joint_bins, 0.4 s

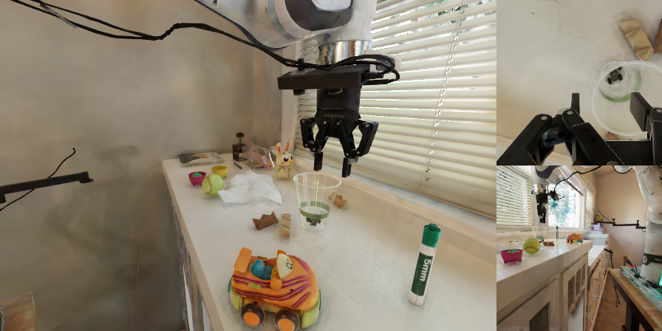R joints -27 18 6 -89 -3 108 -21, 611 -246 144, -1 -1 -100, -2 100 0, 54. Camera 185 -462 281, 66 70 -28, 73 -69 -1

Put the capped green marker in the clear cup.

118 131 123 135 128 124 123 155
